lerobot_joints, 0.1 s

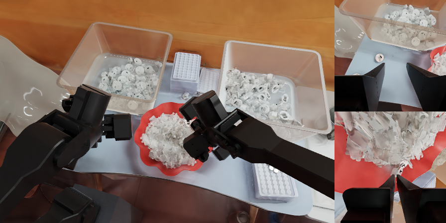R joints 54 113 79 -23 11 -97, 319 62 62, 47 32 -82, 40 75 53, 3. L joints -12 47 41 -52 -21 -25, 219 326 136, 56 25 -79, 34 -94 -6, 40. Camera 27 82 636, 48 13 -87, 26 -97 -1
{"right_j1.pos": 53.5, "right_j2.pos": 112.7, "right_j3.pos": 78.5, "right_j4.pos": -22.6, "right_j5.pos": 10.6, "right_j6.pos": -97.2, "right_grip.pos": 4, "left_j1.pos": -12.3, "left_j2.pos": 47.1, "left_j3.pos": 40.7, "left_j4.pos": -51.7, "left_j5.pos": -21.4, "left_j6.pos": -25.1, "left_grip.pos": 46}

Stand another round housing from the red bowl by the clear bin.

{"right_j1.pos": 53.6, "right_j2.pos": 112.8, "right_j3.pos": 78.7, "right_j4.pos": -22.6, "right_j5.pos": 10.6, "right_j6.pos": -97.1, "right_grip.pos": 0, "left_j1.pos": -12.3, "left_j2.pos": 47.1, "left_j3.pos": 40.7, "left_j4.pos": -51.7, "left_j5.pos": -21.4, "left_j6.pos": -25.1, "left_grip.pos": 47}
